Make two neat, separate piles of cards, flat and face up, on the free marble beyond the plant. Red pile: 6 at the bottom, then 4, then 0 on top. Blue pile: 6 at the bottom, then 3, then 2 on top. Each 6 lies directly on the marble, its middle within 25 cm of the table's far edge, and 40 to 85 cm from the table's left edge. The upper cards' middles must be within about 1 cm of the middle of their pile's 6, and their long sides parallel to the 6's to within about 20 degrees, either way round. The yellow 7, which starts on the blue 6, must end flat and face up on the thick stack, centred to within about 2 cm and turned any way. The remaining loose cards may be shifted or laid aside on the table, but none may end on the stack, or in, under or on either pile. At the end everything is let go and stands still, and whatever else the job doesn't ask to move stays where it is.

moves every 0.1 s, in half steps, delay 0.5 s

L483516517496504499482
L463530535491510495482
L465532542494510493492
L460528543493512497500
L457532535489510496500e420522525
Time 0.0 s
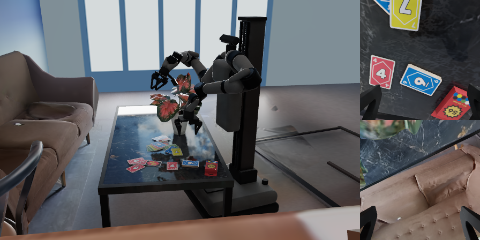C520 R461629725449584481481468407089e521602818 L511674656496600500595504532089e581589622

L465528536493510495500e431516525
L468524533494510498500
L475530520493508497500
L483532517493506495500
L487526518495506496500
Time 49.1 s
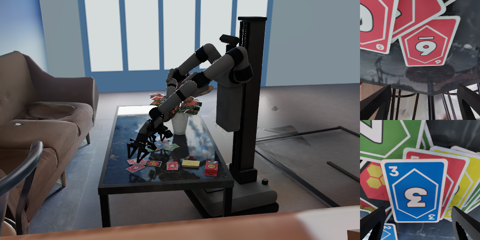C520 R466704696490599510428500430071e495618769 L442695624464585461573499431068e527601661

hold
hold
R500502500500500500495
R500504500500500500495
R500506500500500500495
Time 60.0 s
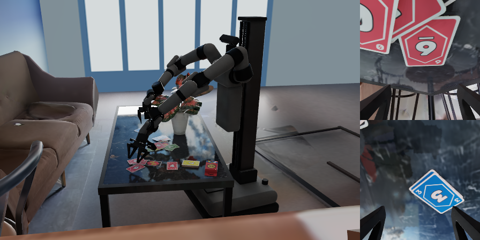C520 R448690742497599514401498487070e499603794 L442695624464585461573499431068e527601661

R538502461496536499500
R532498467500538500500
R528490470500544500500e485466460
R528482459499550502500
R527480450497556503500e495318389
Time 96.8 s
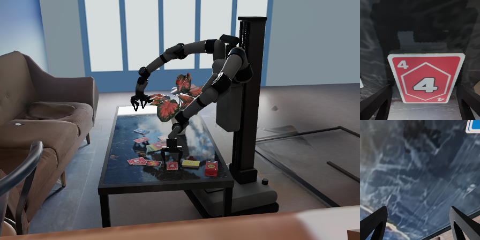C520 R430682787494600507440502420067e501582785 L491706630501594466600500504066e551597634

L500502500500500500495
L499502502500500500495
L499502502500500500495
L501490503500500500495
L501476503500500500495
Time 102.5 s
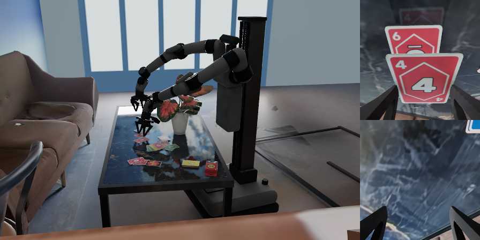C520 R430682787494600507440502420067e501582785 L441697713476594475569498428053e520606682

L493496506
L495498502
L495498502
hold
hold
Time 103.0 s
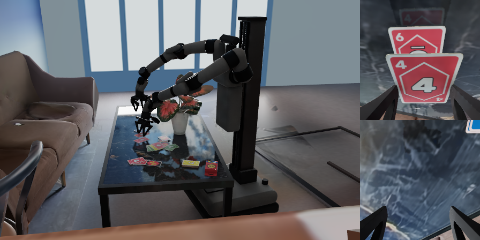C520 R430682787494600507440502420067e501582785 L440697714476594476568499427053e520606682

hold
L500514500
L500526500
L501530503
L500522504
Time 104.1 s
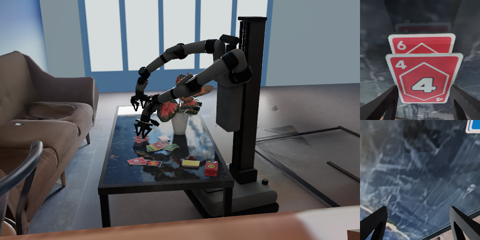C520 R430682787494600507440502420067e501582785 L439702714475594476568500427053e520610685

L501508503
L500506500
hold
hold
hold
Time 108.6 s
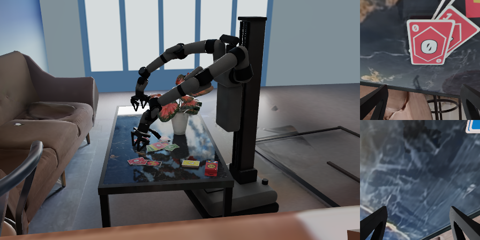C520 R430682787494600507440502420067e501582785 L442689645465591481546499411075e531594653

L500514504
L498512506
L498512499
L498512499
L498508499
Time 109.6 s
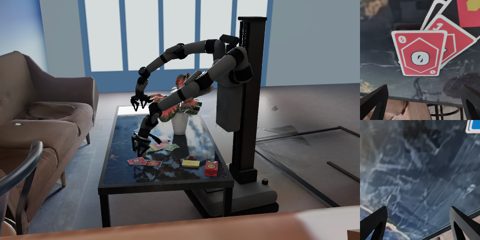C520 R430682787494600507440502420067e501582785 L443695643465592482545499411075e530599653

hold
hold
hold
L500516500499500497500
L501528503
L503534510
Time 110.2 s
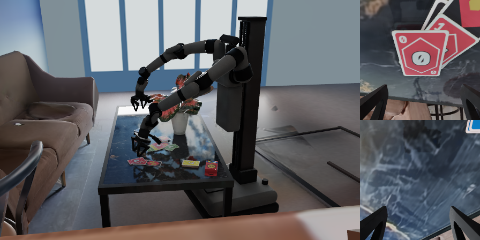C520 R430682787494600507440502420067e501582785 L443695643464592481545499411075e530599654

L504530512501502496500
L501522509
L502516507
L502516507501502496500
L500512504
L502510505
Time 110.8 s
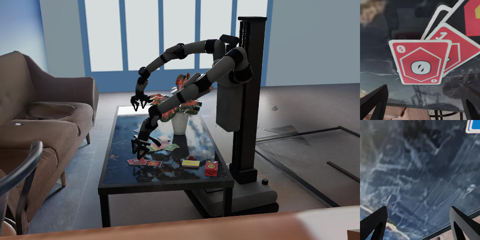C520 R430682787494600507440502420067e501582785 L443700643465592480545498411075e529602656

L503510508
L503508503
L502508501
L501506503
L503508503
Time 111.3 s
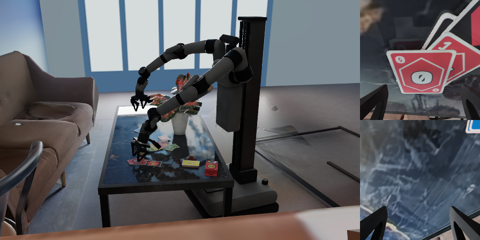C520 R430682787494600507440502420067e501582785 L442703643466592480545497411075e527605659

L503506503
L501504503
hold
L501502503
L502504505
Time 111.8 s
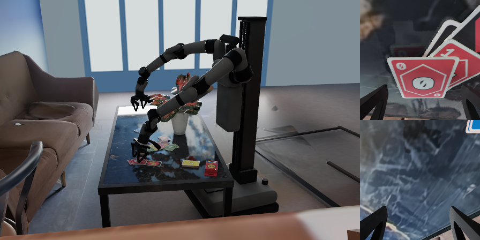C520 R430682787494600507440502420067e501582785 L442704643466592480545497411075e527606660

L503502503
L503502503
hold
hold
L500502500500500500495
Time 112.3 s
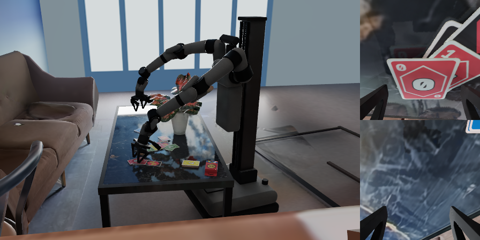C520 R430682787494600507440502420067e501582785 L442704643466592480545498411075e526606660

L500506500500500500495
L502506501500500500495
L500504500500500500495
L498502499500500500495
L500502500500500500495
L501502503500500500495
L499502502500500500495
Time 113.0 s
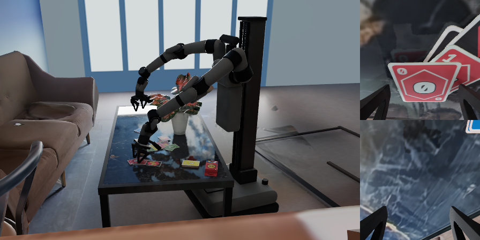C520 R430682787494600507440502420067e501582785 L443705644467592481545498411070e526606660

L500500500500500500495
L499502502500500500495
L500500500500500500495
L499502502500500500495
L500500500500500500495
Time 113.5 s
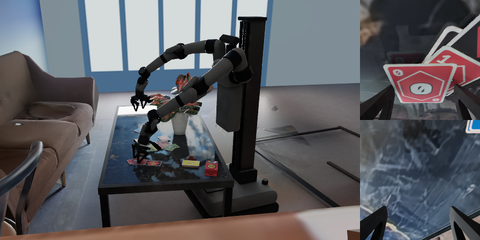C520 R430682787494600507440502420067e501582785 L443705643467592481545498411060e526607660

L501502503500500500495
L500488500500500500495
L501476498500500500507
L500448496
L498422489
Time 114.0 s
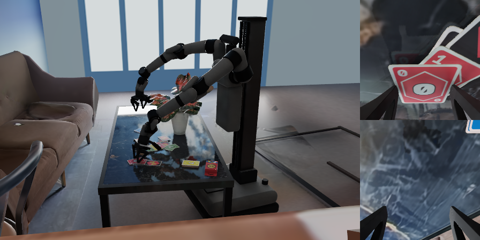C520 R430682787494600507440502420067e501582785 L443705644467592481545498411053e526606660

L494438483
L496472481
L505500491
L507502494
L504500491
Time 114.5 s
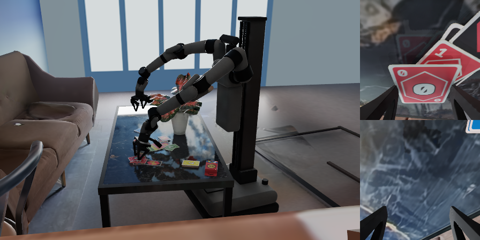C520 R430682787494600507440502420067e501582785 L443700646467593483544499410053e527604658

L504498491
L501498496
L501498496
hold
hold
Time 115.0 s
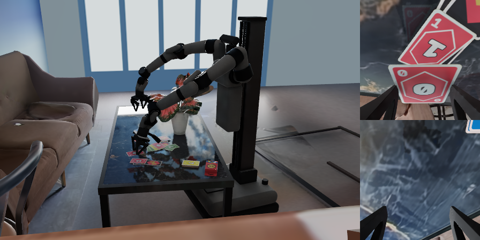C520 R430682787494600507440502420067e501582785 L442695645466592482544499410053e529599655

hold
hold
hold
L499498530500496500500
L497494559500492500500
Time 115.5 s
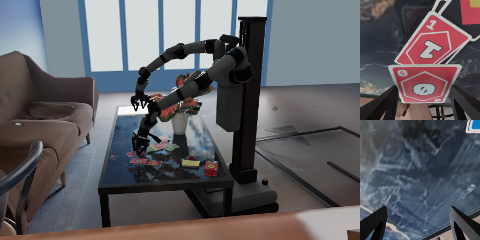C520 R430682787494600507440502420067e501582785 L442695644466592481544498410053e529599655

L493490574501494503500
L491488574500494504500
L495490571499492502500
L495490569499494502500
L493490574499494502500
L494492579501494503500
L493494574501494503500
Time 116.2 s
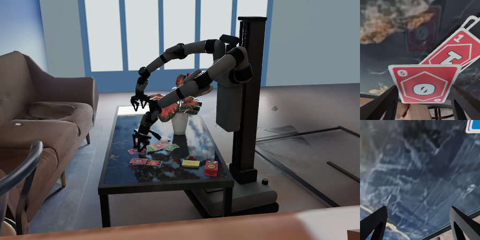C520 R430682787494600507440502420067e501582785 L443694654468592480549498413053e529597655

L495496575499494502500
L496500578499492502500
L497502580502494501500
L498508583502494501500
L499508581502492501500
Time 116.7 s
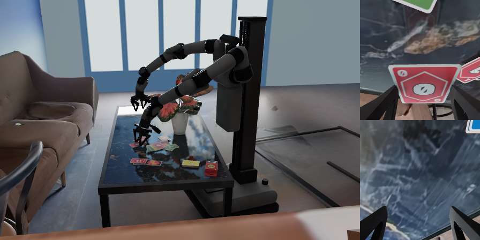C520 R430682787494600507440502420067e501582785 L442692670469592477556498417053e528597658

L498508578502494501500
L498510578502494501500
L496510571501492503500
L496508567501492503500
L497504548
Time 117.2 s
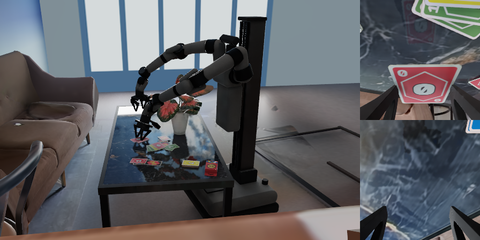C520 R430682787494600507440502420067e501582785 L441692687470591473562497421053e525599664

L495502536499496502500
L493502529499494502500
L494502534
L495500535501498503500
L495500526
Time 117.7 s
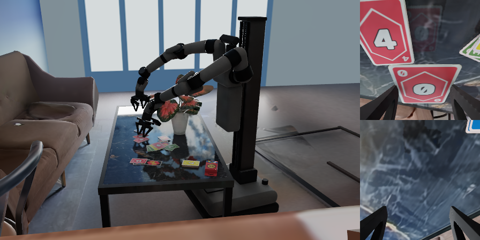C520 R430682787494600507440502420067e501582785 L442695705471592472566498425053e522604674

L495502518
L497500514499496502500
L496498516
L495498518
L494500515
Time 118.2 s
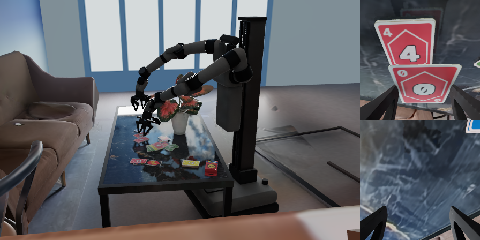C520 R430682787494600507440502420067e501582785 L441696712472591471568498426053e520606679

L496500511
L495498507
L496496505
L496496500
L496498500
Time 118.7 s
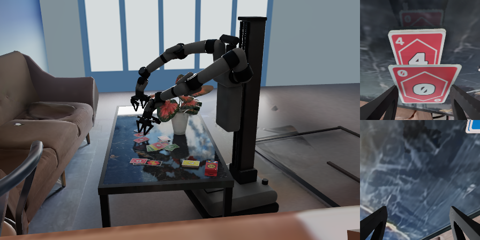C520 R430682787494600507440502420067e501582785 L441696715472591470569497427053e520607682

L495496502
L496496500
hold
hold
hold
L499512502
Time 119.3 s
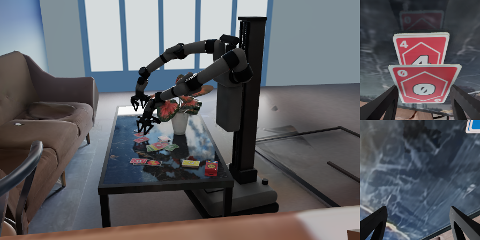C520 R430682787494600507440502420067e501582785 L441697716472591470569498427053e520607683

L499524502
L501528503502498501500
L500522504
L498516506
L499514504
L499512504
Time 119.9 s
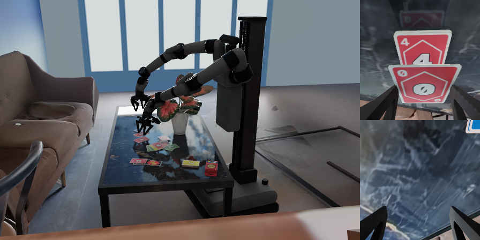C520 R430682787494600507440502420067e501582785 L441697715472591469570497428053e520608684

L498512506
L499510504
L500510504
L499510504
L499508504
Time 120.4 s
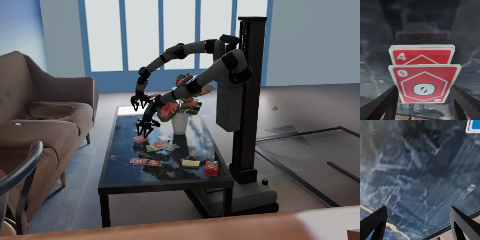C520 R430682787494600507440502420067e501582785 L441702715472591469571498429053e520611686

L500504506
L500500506
L498500506
hold
L499502504
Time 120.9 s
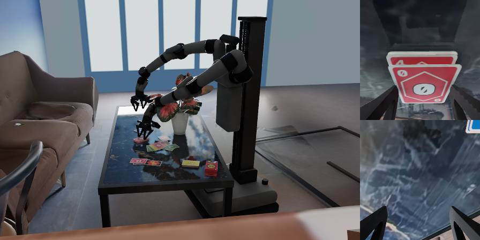C520 R430682787494600507440502420067e501582785 L441704715472591469571498430053e520612687

hold
hold
hold
L500500500500500500515
L500500500500500500515
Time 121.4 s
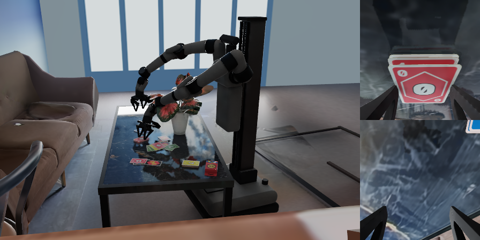C520 R430682787494600507440502420067e501582785 L441704716472591470571498429053e520612687

L500500500500500500509
hold
hold
hold
L500486500
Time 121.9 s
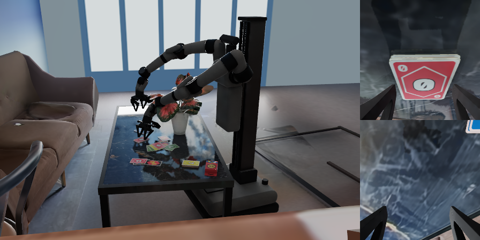C520 R430682787494600507440502420067e501582785 L441704716472591470570498429062e520612687

L500470500
L505434504
L511408504
L523400513
L533408521
L522446510
L508482497
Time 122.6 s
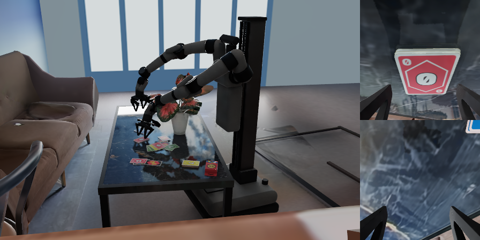C520 R430682787494600507440502420067e501582785 L441701717471591471569499428067e520610685

L503502486
L504504491
L505502493
L505502493
L505502498
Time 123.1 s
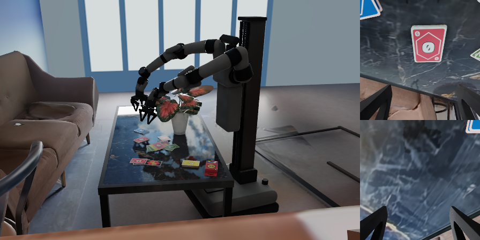C520 R430682787494600507440502420067e501582785 L445681723469591472568500427067e520598679

hold
hold
hold
hold
hold
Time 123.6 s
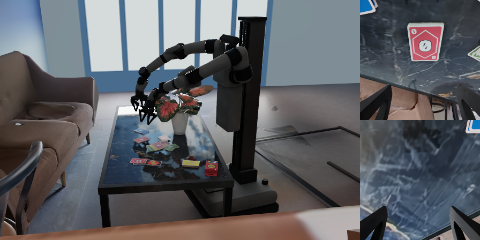C520 R430682787494600507440502420067e501582785 L445681722471591471570500428067e520598679

hold
hold
hold
hold
hold
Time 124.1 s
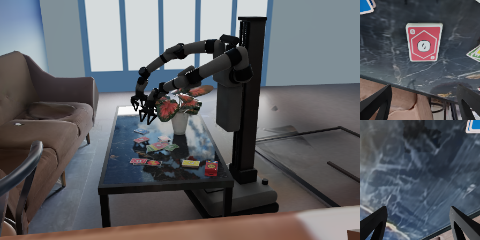C520 R430682787494600507440502420067e501582785 L446682721471591470570499429067e520598679

hold
hold
hold
hold
hold
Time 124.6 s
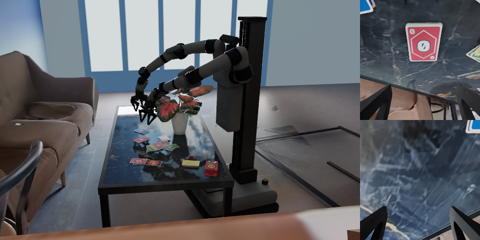C520 R430682787494600507440502420067e501582785 L446682721471591470570499429067e520598678

done
